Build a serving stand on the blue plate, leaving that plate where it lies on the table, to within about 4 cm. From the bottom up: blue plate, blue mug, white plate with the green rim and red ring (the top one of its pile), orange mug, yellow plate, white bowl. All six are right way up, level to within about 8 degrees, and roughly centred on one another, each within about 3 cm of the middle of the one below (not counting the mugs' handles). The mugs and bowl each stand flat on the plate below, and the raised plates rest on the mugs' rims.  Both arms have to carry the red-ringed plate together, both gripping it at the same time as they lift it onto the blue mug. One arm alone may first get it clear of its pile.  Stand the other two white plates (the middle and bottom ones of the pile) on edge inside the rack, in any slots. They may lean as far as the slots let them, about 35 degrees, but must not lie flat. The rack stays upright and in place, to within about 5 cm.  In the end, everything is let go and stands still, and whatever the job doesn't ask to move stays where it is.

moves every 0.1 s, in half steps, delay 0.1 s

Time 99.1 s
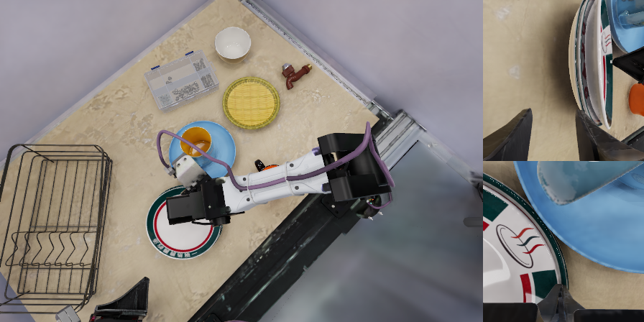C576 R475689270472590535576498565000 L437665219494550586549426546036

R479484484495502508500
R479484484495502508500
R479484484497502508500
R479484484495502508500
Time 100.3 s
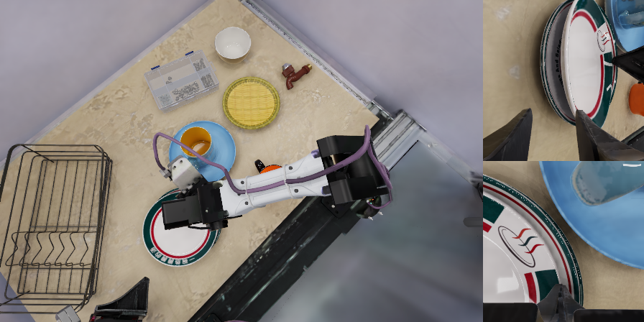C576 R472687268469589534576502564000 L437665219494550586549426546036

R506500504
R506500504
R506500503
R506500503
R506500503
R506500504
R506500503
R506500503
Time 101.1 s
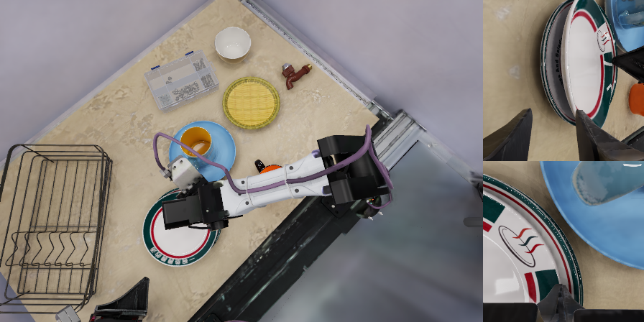C576 R472687268469589534576502565000 L437665219494550586549426546036

R506500501
R506500503 L504506520496500502500
R506500503 L509512539490500501500
R506502503 L509524557486500503500
R506502501 L500534564484496503500
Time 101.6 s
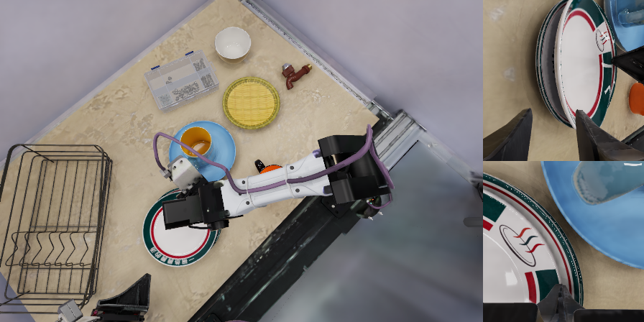C576 R472687268469589533576502565000 L439665222496552586551427546036

R506502501 L483538557488488503500
R504502500 L472538550490484501500
R504502502 L468532541496484504500
R504502502 L471522538499488508500
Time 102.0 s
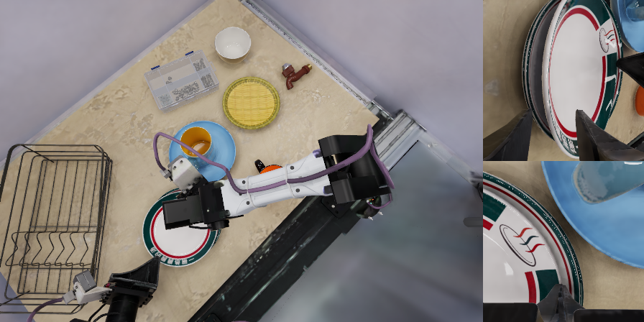C576 R472687268469589533576502565000 L441671231499557582551430550036

L475518534501490508500
L479514532503492508500
L482510525503492508500
L487506515501494506500
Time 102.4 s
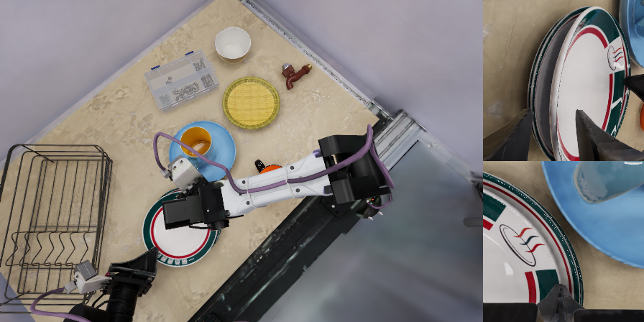C576 R472687268469589533576502565000 L439674235497558581549430552036

L489502507501496506500
L492502505501496506500
L496504504500498504488
L496504504500498504488
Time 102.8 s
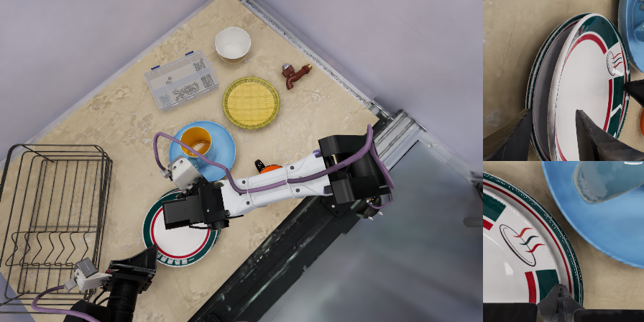C576 R472687268469589533576502565000 L438674236495557582550430552035

L496506500500498502491
L498506500
L500504500
hold
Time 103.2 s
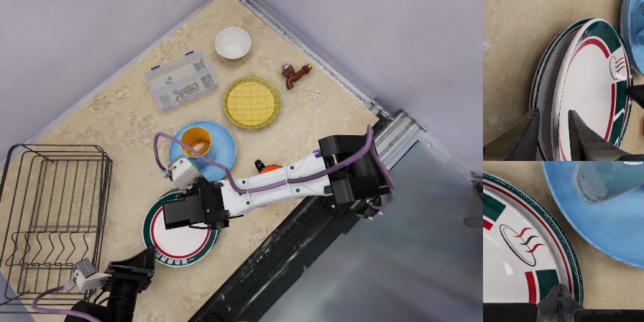C576 R472687268469589533576502565000 L438675237493557582550431552024

L500500500500500500476
L500500500500500500476
L500500500500500500485
L502498500500500500495
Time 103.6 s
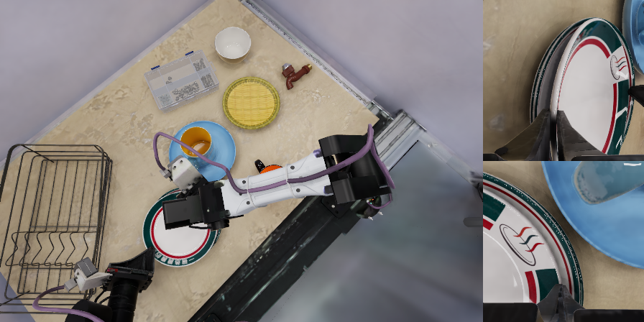C576 R472687268468589533576503565000 L438675237493557582550431552006

L502498500500500500495
L502498500500500500495
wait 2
R506486504500502498514
R511470509500502498508
R517452513500500498509
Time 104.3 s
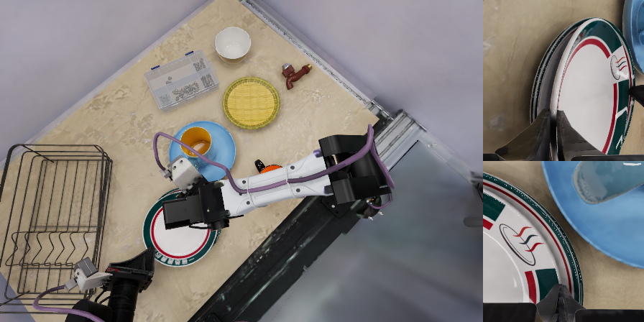C576 R472687268469589533576502565005 L438675237493558581550432553006

R517432515 L500496500
R520412522500500502507 L498484502515500491496
R516394527501502506506 L498474500528500482496
R500382524498502518509 L498466500538502475496
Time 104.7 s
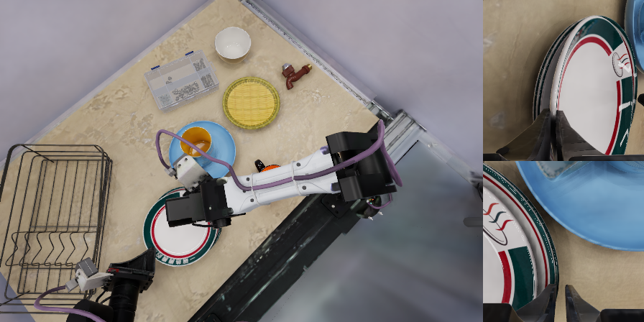C576 R480684269477591533575495566012 L438675236493558581549431553005

R490376521496502524506 L504456504547506472496
R513394517489502531509 L509458513540510479496
R535412517485504535506 L513462513531512489496
R533434513485504533500 L513468513522512496496
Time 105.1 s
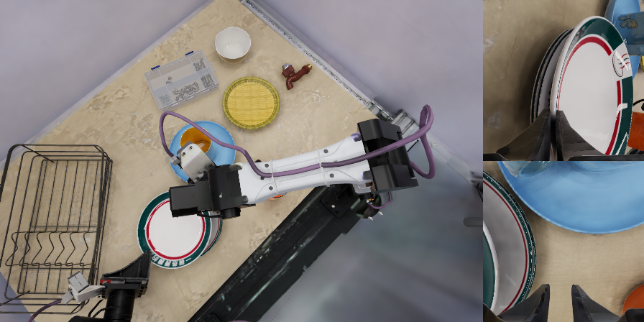C576 R485673272476592532576498565022 L436673235495547588537419545005

R536450501480506540506 L511476509516512499496
R527462490476506548506 L509482507512510499496
R517474489478506542500 L508486505508508499496
R496460478474510550506 L508490503506506499496
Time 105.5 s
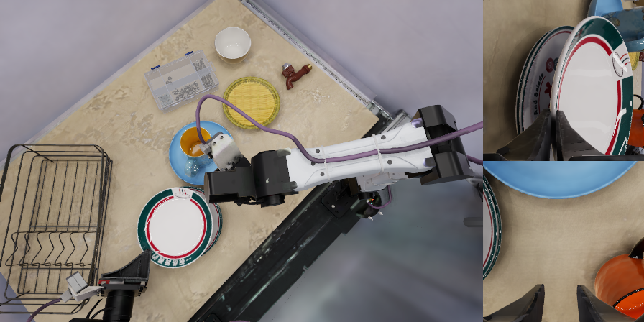C576 R499671273470592525577508564029 L437671236498541591538416539005

R469452467469514560506 L506494503504504498496
R464460455465516561505 L502498500
R458454446460518563500
R435444440458520567500
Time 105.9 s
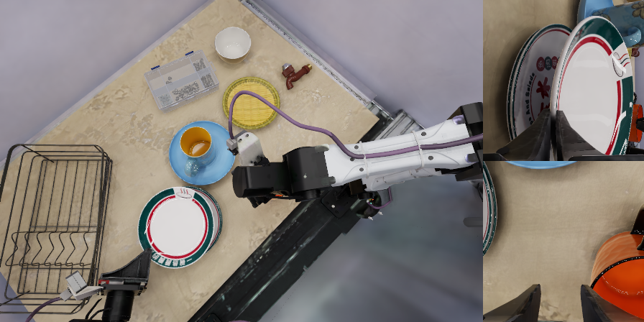C576 R504672270459590516578526557035 L438669236500539592539415536005

R425444435458518567500
R415444440458518567500
R410440448460518565500
R415434461465516559500
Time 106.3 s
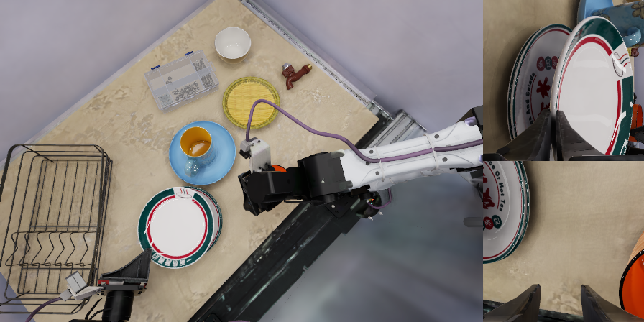C576 R501672262445583506576547546035 L437669236500539592538415536005

R417430467467516559500
R422428473469514558500
R428428476471512556500
R434428478476510550500
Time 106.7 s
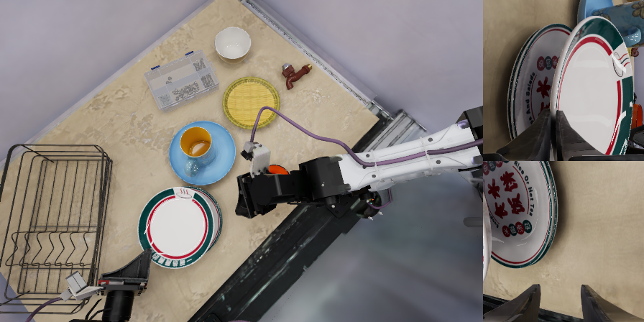C576 R495673258435576501571561534035 L438669236500539592538415536005

R435424480475510552500
R435424480475510552500
R437428481473510554500
R441426481476508550500
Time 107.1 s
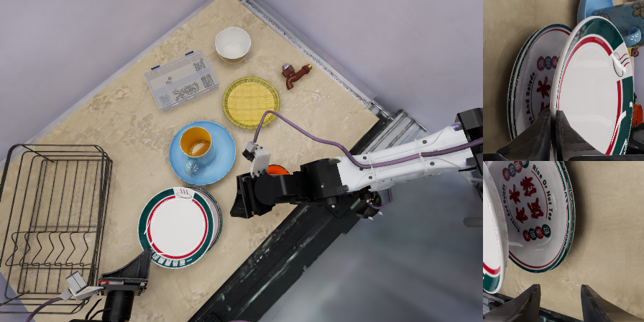C576 R492672257427569499566570525035 L438669236500539592538415536005

R447424483480506544500
R451424486485504539500
R457428486489502533500
R463436489491502529500
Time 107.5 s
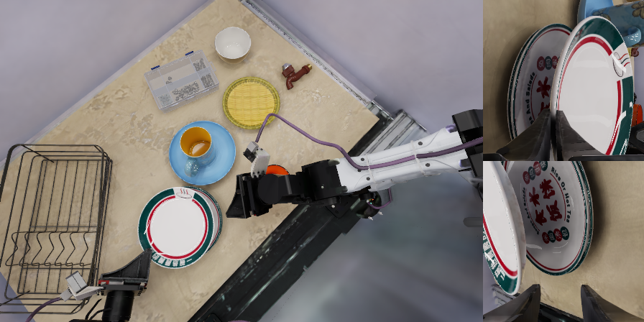C576 R489671256422562497561577519035 L438669236500539592538415536005

R467440489492500527500
R469444491494500526500
R474450494496500522500
R478460496496500518500
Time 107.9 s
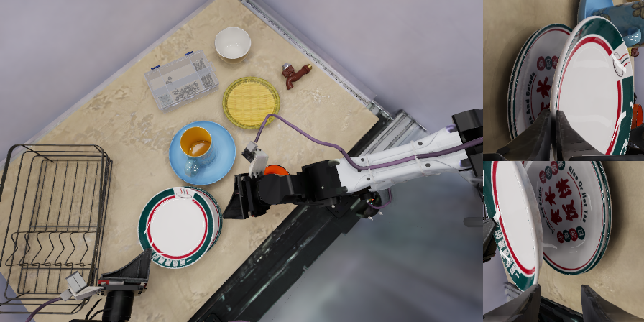C576 R486667255419558496557581517035 L438669236500539592538415536005

R484468497497500514500
R488476499499500510500
R494486499
R498492500
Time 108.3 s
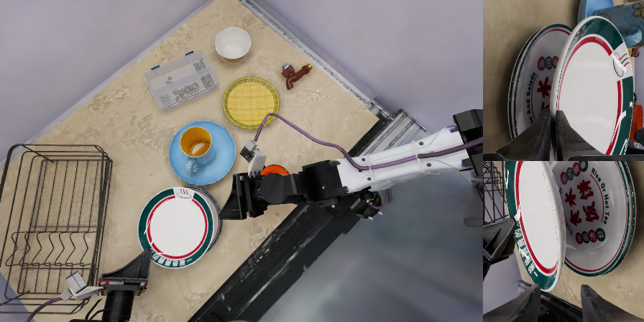C576 R484663254415553495551584516035 L437670236500539592538415536005

hold
hold
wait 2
R489506511507500491500
R478514524512500481500
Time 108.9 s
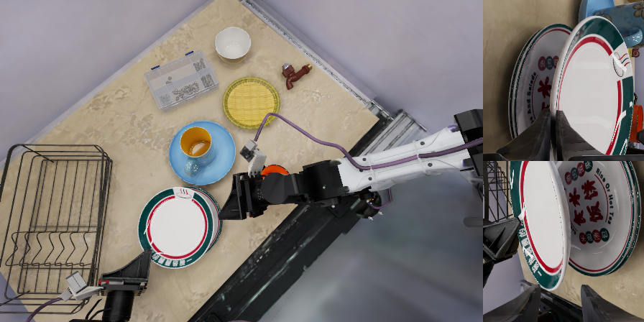C576 R484663254415552495550585516035 L437670236500539592538415536005

R466526525512500481500
R470546522510500481500
R483556515506500482500
R485548509503498486500
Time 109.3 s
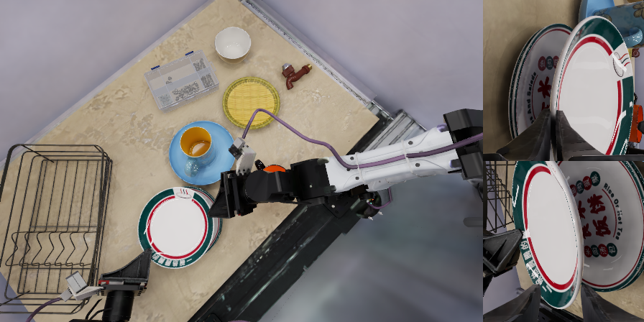C576 R478663256417556497554582519035 L437670236500539592538415536005

R481528508
R477516510
R483510509
R483510507
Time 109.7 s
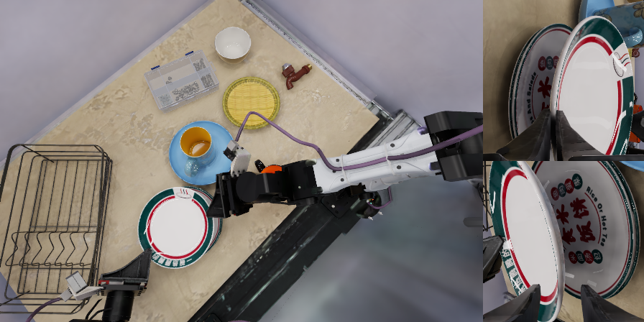C576 R476668256420560497558579520035 L437670236500539592538415536005

R483512507
R481514506
R483516509
R487510509
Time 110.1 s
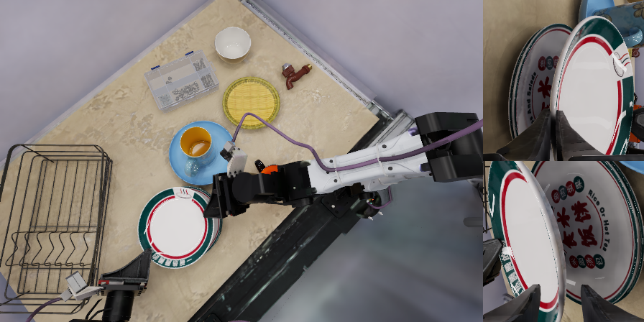C576 R474670256420560497558579520035 L437670236500539592538415536005

R489506509
R493504507
R495504508
R495508508502500500488
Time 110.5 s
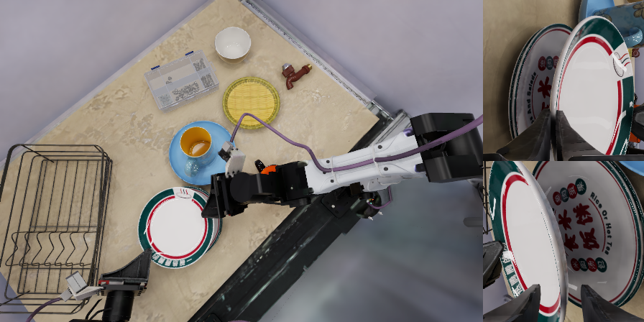C576 R473670256419559497558579520035 L437670236500539592538415536005

R497508508502500500488
R497508508502502500491
R499506506
R502504502
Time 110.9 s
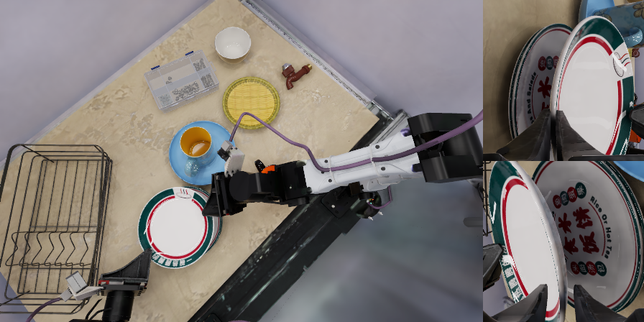C576 R473670257419559497557580520024 L437670236500539592538415536005

R502504502
R504506502500500498476
R504506502500500498476
R504506502500500498485
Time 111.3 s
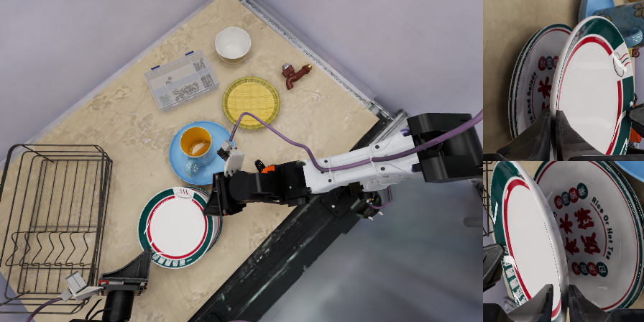C576 R473670257419559497557579521010 L437670236500539592538415536005

R500498502498502500495
R500498502498502500495
R500498502498502500495
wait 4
R501482506 L503480506
R503464510498502502495 L505462512
R506436523 L506432523500502502496
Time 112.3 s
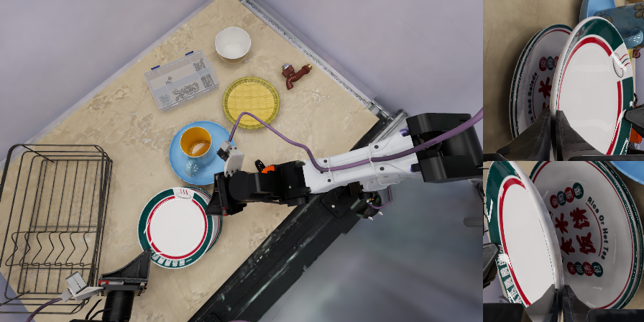C576 R473671257420560497558579522006 L438670236499540592538415537005

R507408535498504504495 L501404534
R506396549497504506495 L502390550500502504496
R509398555497504506495 L505394557
R516424568 L512422567
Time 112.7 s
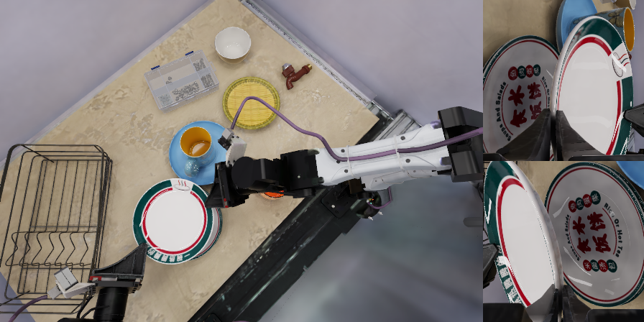C576 R474659262418558497556580521006 L438657241499539592541416536005

R518442576 L516442574496500498496
R515462563 L513462563
R514470567500502504495 L510470569
R511470577501502506495 L509470577
